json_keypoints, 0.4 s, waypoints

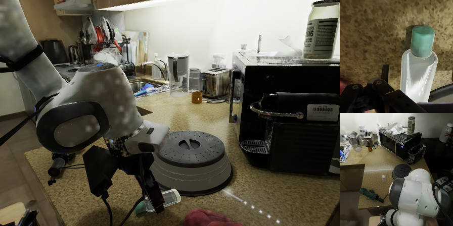R 364 -131 21, 25 -7 -97, 28 96 1, 74. Camera 101 -495 409, 62 70 -34, 74 -67 -2
{"arm": {"points": [334.4, -122.6, 137.2, 351.3, -175.7, 21.1, 377.5, -85.5, 21.6]}}

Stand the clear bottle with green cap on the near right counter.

{"arm": {"points": [338.2, -126.0, 134.2, 354.2, -179.8, 18.2, 380.2, -89.7, 17.9]}}
